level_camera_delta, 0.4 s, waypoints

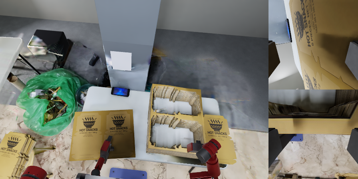R 426 1147 184, -2 100 5, 100 2 -9, 78. L -159 1346 283, 22 49 84, -12 87 -48, 77. Camera 1398, 2 87 49, 100 -2 0

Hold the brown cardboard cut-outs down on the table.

L495502481500504500501
